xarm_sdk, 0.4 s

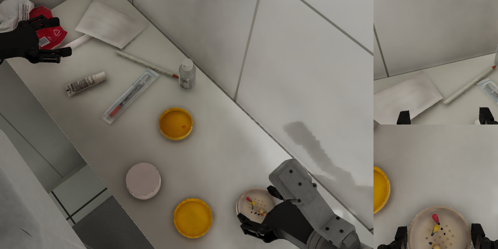R 340 -153 40, -2 71 -70, 100 3 0, 68. L 253 333 104, 94 -24 -26, -25 -97 0, 72. Camera 144 -191 699, 27 33 -90, 77 -64 0
right.set_servo_cartesian([340.3, -152.6, 40.3, 179.9, -45.2, 91.5])
right.set_gripper_position(794)
left.set_servo_cartesian([252.9, 333.0, 103.6, 179.3, -75.0, -13.8])
left.set_gripper_position(850)

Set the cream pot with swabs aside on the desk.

right.set_servo_cartesian([341.2, -152.5, 37.3, 179.8, -45.1, 91.4])
right.set_gripper_position(689)
